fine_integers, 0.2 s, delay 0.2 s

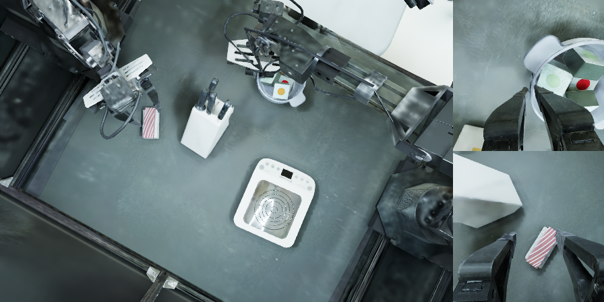R 111 -195 120, 28 59 -75, 89 -45 -3, 44. L -106 -30 53, -4 -1 -100, -36 93 0, 4. Camera 148 22 784, -7 -4 -100, -47 88 0
11119,-19484,12003,-22452,-13622,-8182,4394,-10639,-2968,5326,5742,-30509,96,403

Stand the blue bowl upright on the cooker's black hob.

9192,-21141,11293,-24646,-11439,-8533,4272,-8579,-100,10632,5760,-30484,100,0
